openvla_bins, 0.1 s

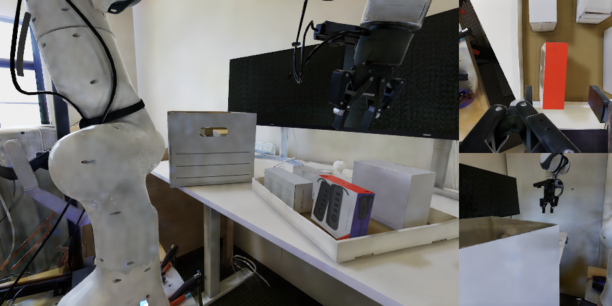R 242 -55 440, -13 91 41, 96 1 28, 62. Camera 267, 1 -98 -19

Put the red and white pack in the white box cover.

done
